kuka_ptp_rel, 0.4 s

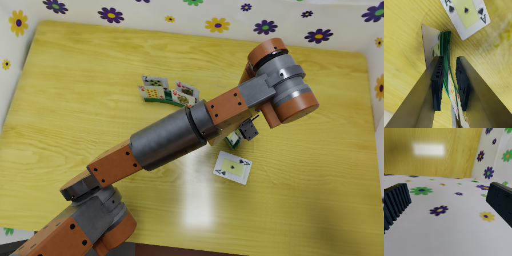R joints -9 121 129 -115 98 -132 18, 381 -362 429, 29 1 -96, 96 1 29, 88. L joints -134 -114 148 -71 -28 112 75, 457 -28 100, 0 0 -100, -59 81 1, 13. Camera 282 67 664, 29 -1 -96, -1 -100 1

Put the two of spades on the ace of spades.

L: PTP_REL {A1 0.44, A2 -0.14, A3 0.33, A4 0.43, A5 0.33, A6 -0.55, A7 0.00}
L: GRIP(11.9)
